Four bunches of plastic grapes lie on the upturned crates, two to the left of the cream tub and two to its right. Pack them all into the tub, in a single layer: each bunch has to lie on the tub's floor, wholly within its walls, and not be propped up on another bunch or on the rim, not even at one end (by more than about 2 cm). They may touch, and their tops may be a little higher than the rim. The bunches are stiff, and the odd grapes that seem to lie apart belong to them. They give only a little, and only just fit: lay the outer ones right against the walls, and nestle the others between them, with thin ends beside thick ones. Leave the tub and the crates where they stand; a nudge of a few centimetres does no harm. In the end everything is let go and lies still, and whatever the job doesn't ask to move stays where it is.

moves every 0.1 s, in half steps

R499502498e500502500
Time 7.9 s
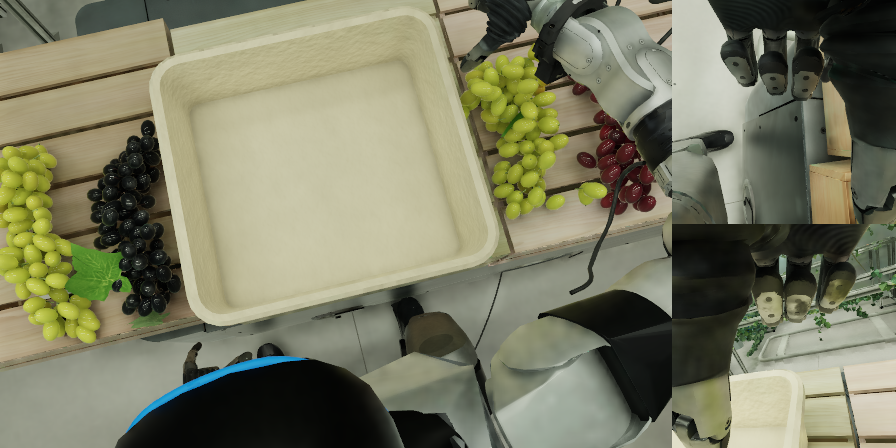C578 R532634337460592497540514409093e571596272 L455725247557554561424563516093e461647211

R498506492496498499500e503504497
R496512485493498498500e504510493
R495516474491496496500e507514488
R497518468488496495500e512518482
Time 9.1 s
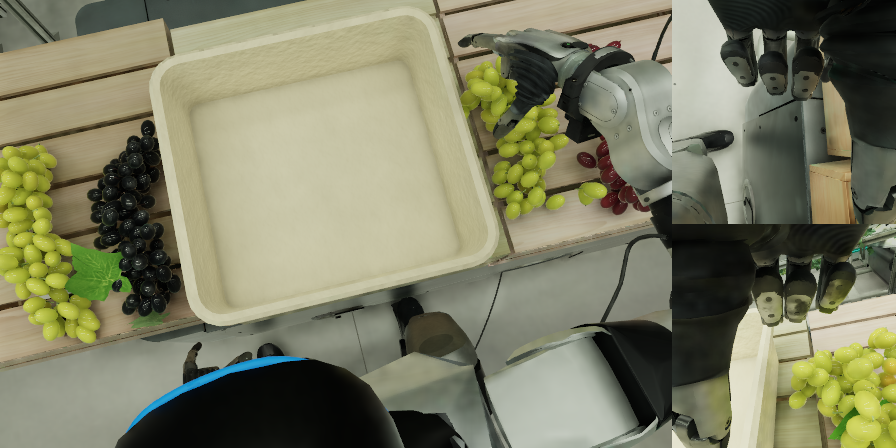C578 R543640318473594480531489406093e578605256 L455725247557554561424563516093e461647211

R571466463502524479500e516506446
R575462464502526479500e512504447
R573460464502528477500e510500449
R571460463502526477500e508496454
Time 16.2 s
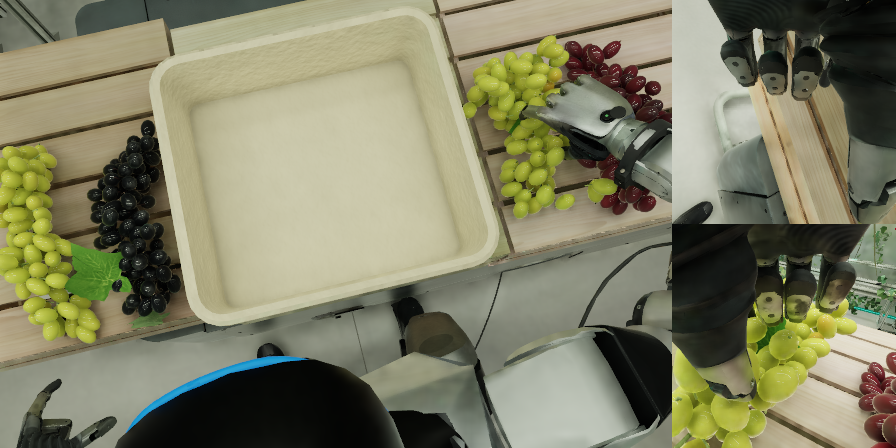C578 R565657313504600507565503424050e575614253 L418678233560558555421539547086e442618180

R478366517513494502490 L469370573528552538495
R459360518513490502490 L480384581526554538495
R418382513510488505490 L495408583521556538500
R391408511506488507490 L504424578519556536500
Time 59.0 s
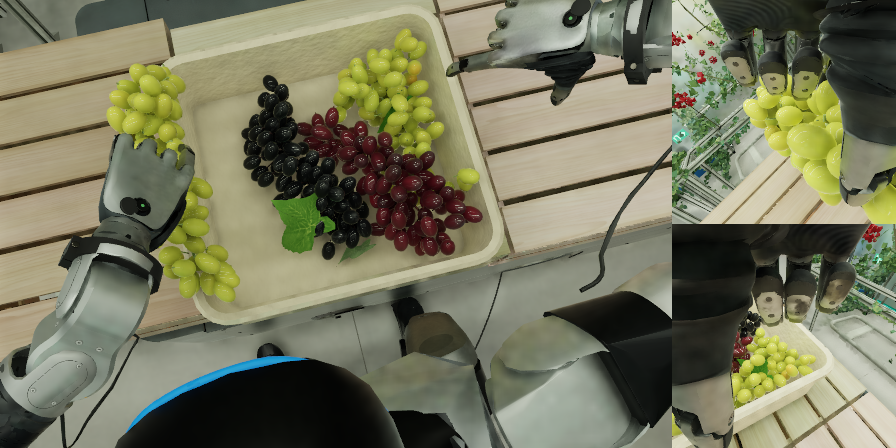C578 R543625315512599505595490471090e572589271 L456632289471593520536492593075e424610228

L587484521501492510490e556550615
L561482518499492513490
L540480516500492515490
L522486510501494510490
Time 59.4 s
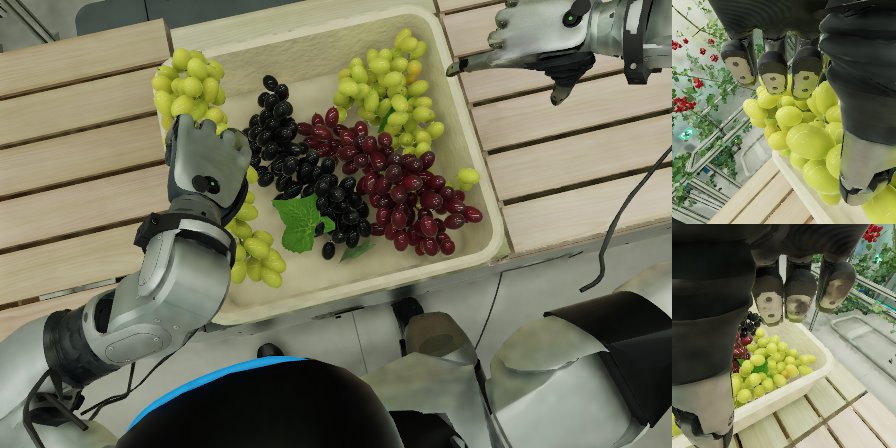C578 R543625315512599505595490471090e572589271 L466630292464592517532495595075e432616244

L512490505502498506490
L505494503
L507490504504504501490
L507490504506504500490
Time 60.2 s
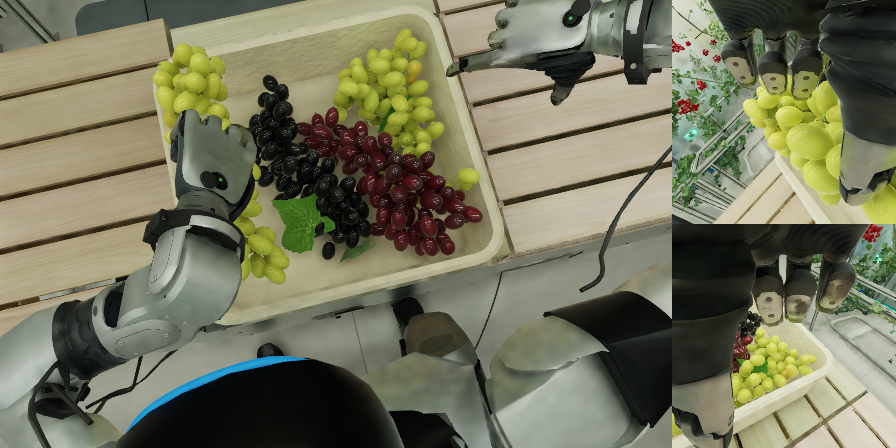C578 R543625315512599505595490471090e572589271 L467629293463591517531495595075e434616246

hold
hold
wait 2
L498532509494506500490
L494562516487510499490
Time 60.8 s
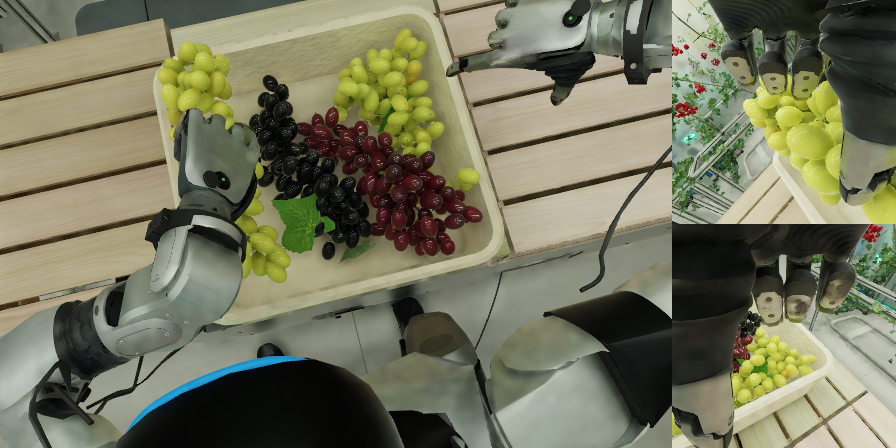C578 R543625315512599505595490471090e572589271 L468631294463591518534495594075e434617245

L494594514487508499490
L494604508492504500490
L495596504
L497582503
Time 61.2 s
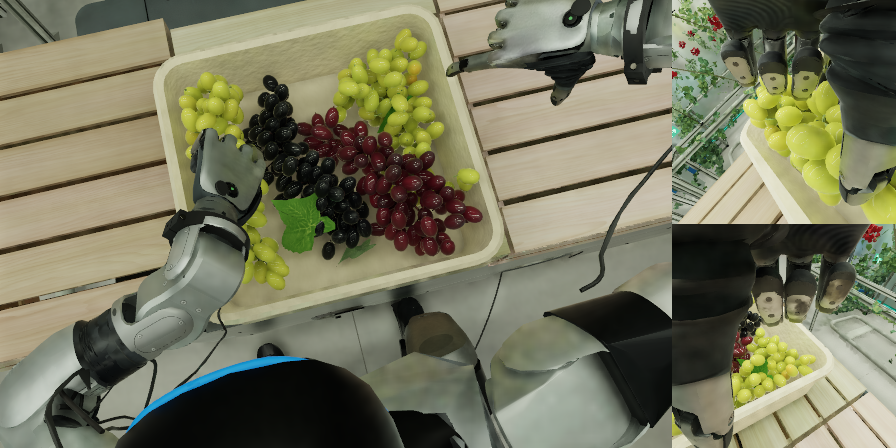C578 R543625315512599505595490471090e572589271 L467647295464592513537501593075e434623240

L494564502
L494550500
L492536500
L491530498
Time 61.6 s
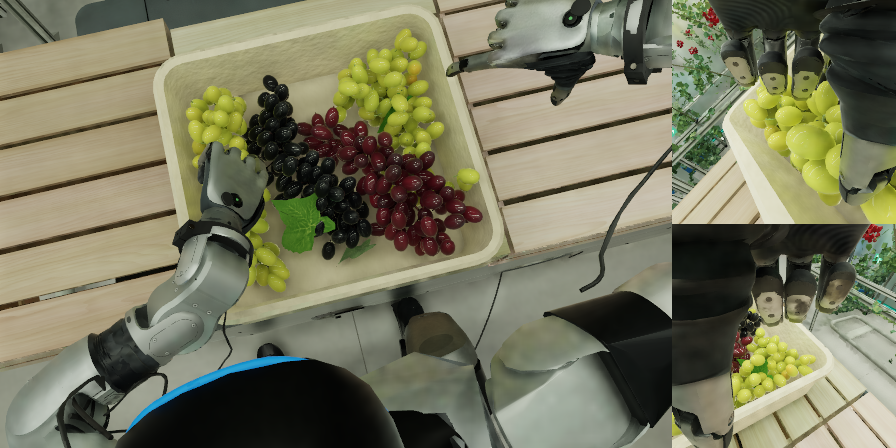C578 R543625315512599505595490471090e572589271 L466657295464592515537500593075e435627237

L491526498
L493524498
L495516497
L497508497
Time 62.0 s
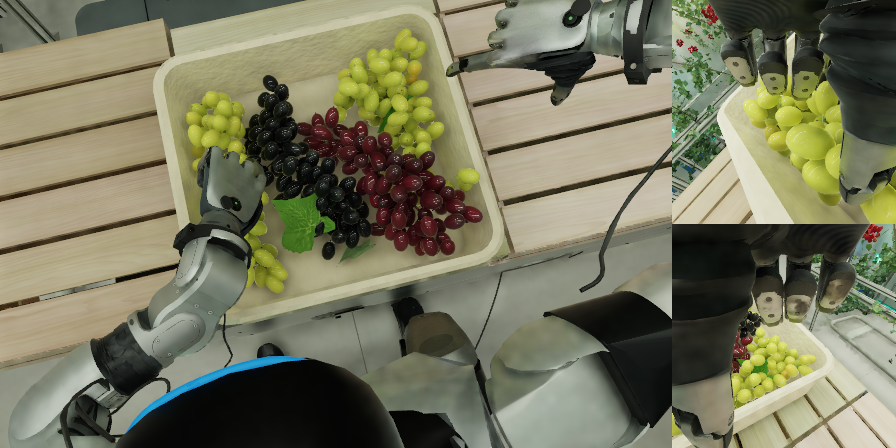C578 R543625315512599505595490471090e572589271 L465660295464592515537500593075e435628236

L499504498
L499504496
L499504496
L499502496
L499502498
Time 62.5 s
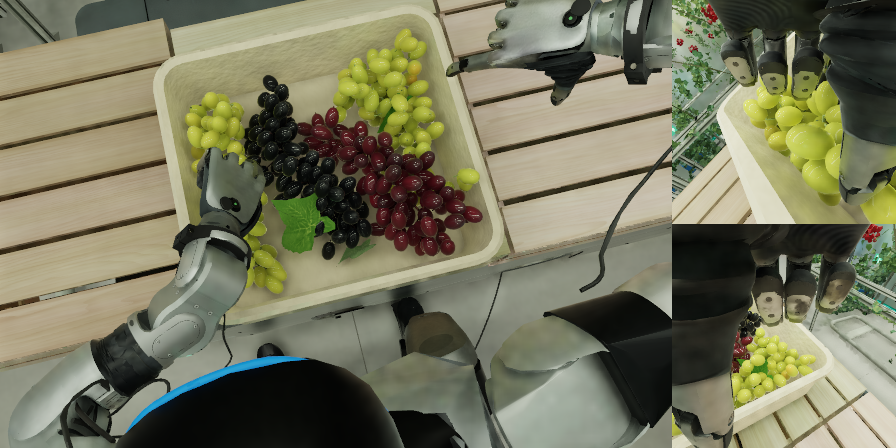C578 R543625315512599505595490471090e572589271 L465660295464592514537500593075e435628236

hold
hold
L502500499500500500521
L500500500500500500521
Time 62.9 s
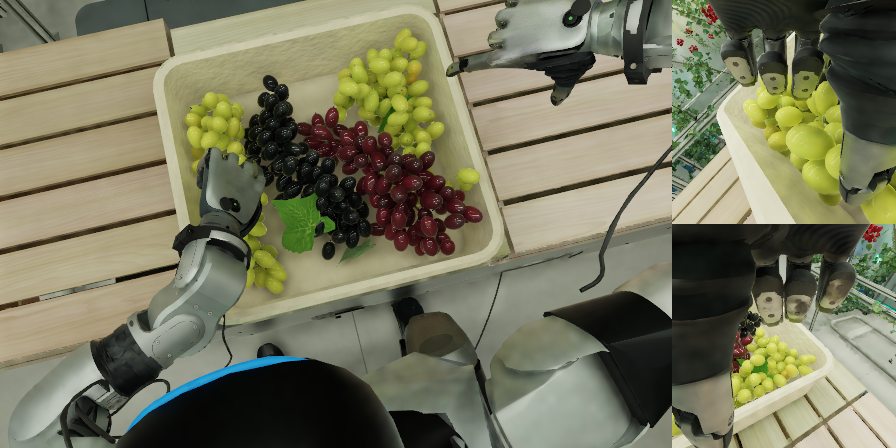C578 R543625315512599505595490471090e572589271 L465660295464592515537500593081e435628236

L503486497500500500518
L507472494500500500505
L505452488
L504438484
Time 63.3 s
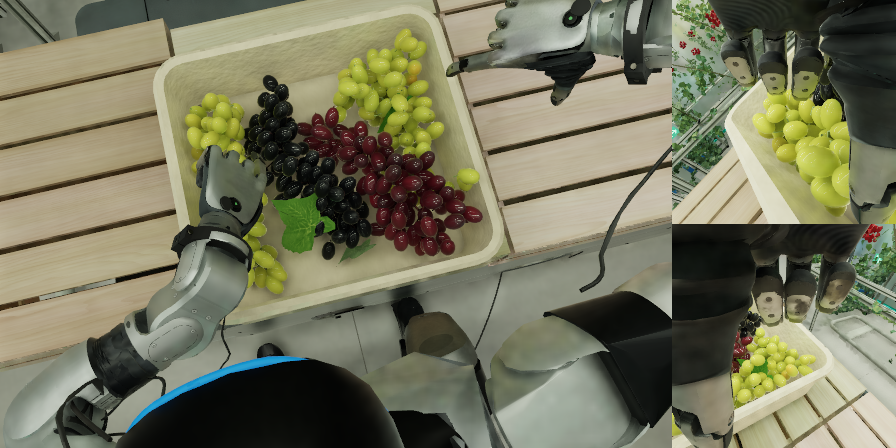C578 R543625315512599505595490471090e572589271 L466654294464592515537499593089e433626236

L486422467
L469412451
L463404457
L474400474
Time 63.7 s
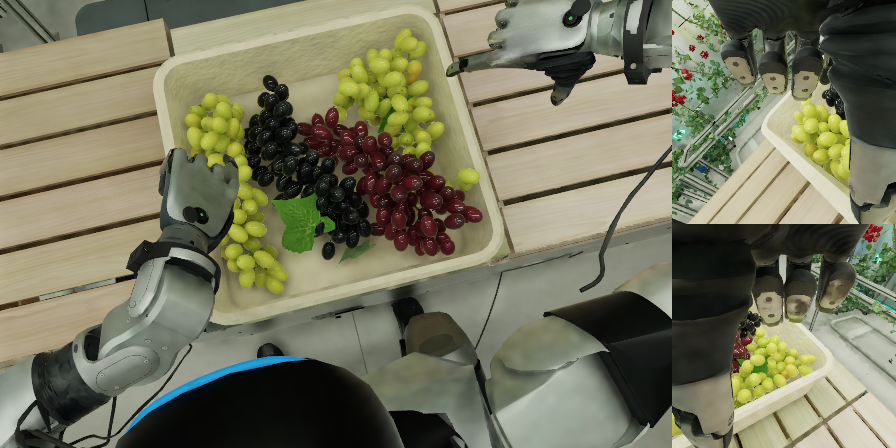C578 R543625315512599505595490471090e572589271 L460638288463592516536498593089e428617233

L480414487
L478432490
L488466493
L493488496e499500498
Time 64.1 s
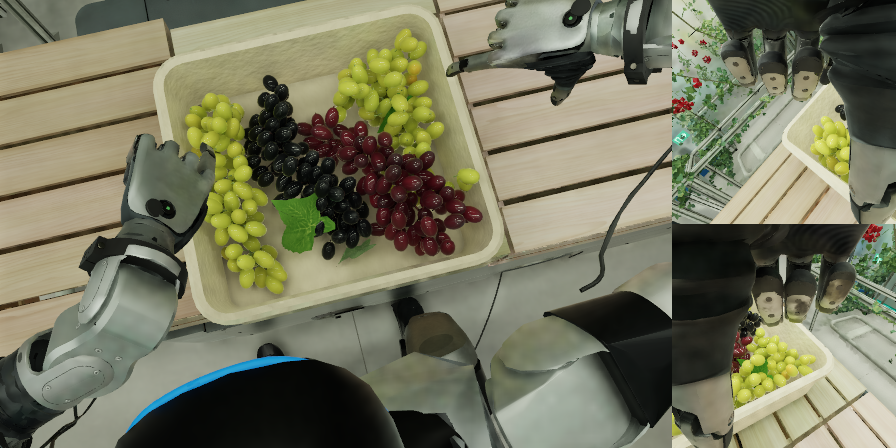C578 R543625315512599505595490471090e572589271 L458627286464592516537498593089e425609233

L498500499e502510501
hold
L495498504
L492500502
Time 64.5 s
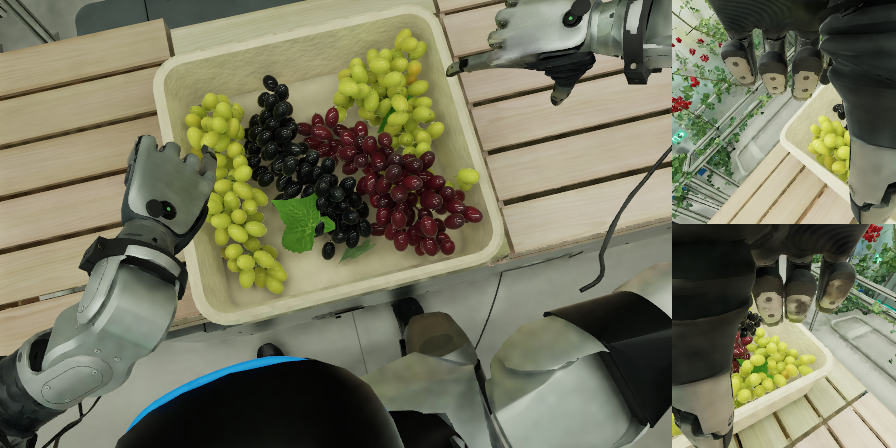C578 R543625315512599505595490471090e572589271 L458627286464592515537499593089e425610233

L494500502
hold
hold
hold
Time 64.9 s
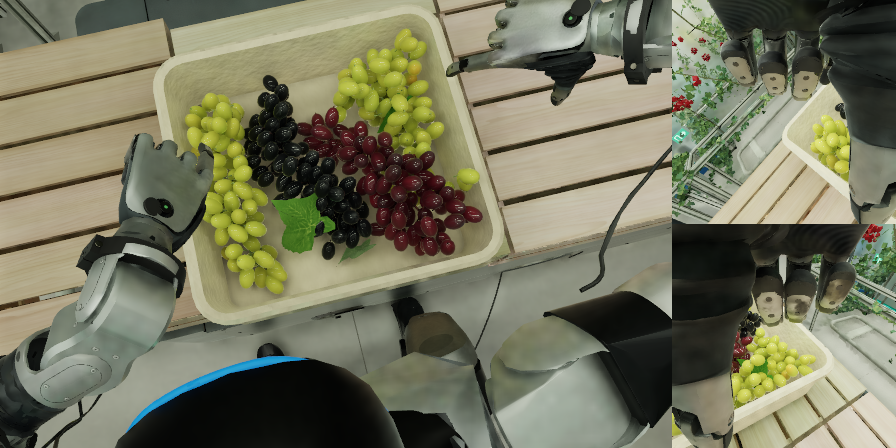C578 R543625315512599505595490471090e572589271 L457627286464592515537499593089e425610233

hold
hold
hold
hold
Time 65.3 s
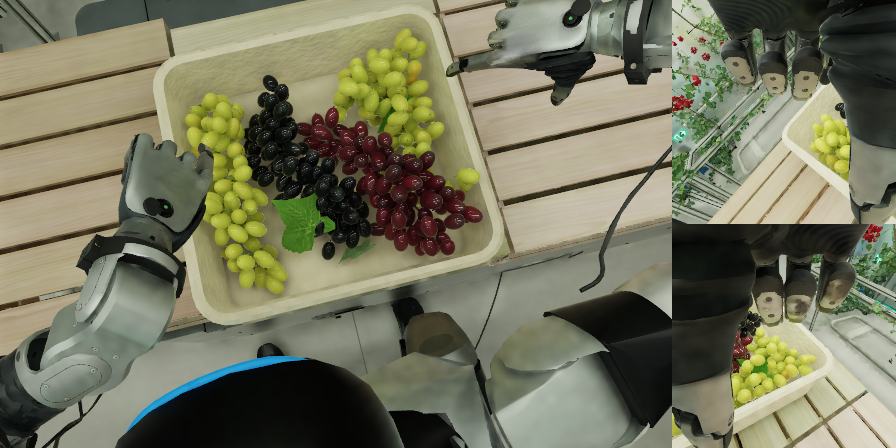C578 R543625315512599505595490471090e572589271 L457627286464592515537499593089e425610233

hold
hold
hold
hold
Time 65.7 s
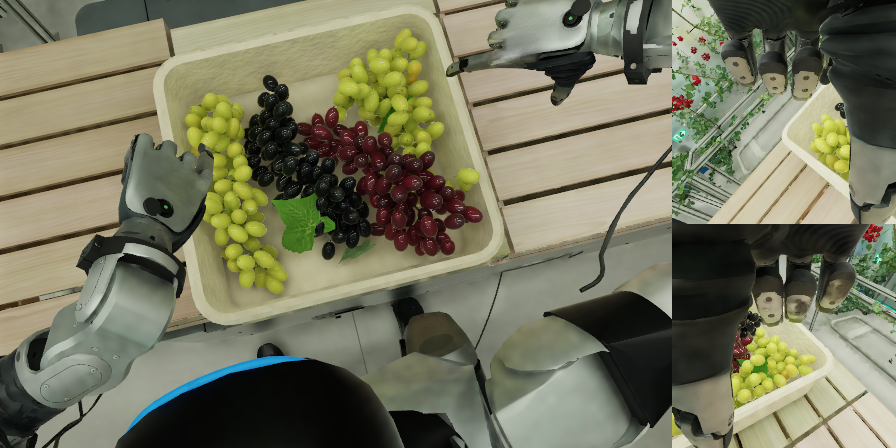C578 R543625315512599505595490471090e572589271 L457627286464592515537499593090e425610233

hold
hold
hold
hold
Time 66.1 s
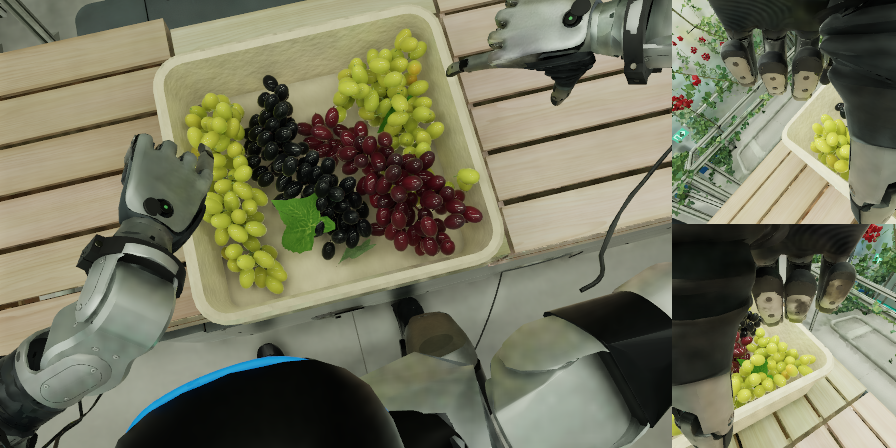C578 R543625315512599505595490471090e572589271 L457627286464592515537499593090e425610233

done
